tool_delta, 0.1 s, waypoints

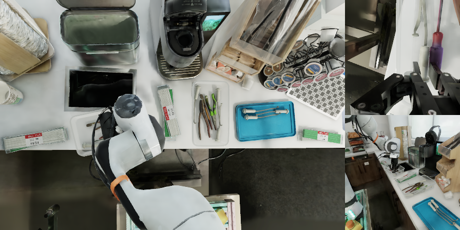R -10 850 -27, 5 97 -24, -22 25 94, 21. Camera 891, 16 98 6, 99 -16 0

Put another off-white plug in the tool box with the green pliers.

R493489461500500500501
